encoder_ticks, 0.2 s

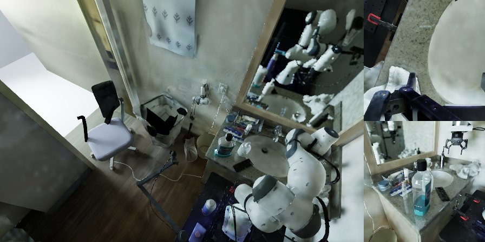R joints -15 -26 -3 -141 1 112 45, 375 -107 217, -5 8 -100, 90 44 -1, 87. Camera -342 254 1229, 51 31 -80, 52 -86 0
1882,1756,2016,442,2065,3318,2561,87

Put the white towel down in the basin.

1781,1836,1978,478,2030,3389,2767,87
